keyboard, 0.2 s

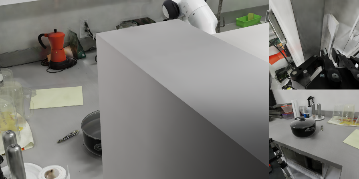R 195 1086 1982, -74 53 41, 28 80 -53, 19. Camera 1025, 0 48 88, 100 0 0

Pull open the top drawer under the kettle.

> a3 f2 w2
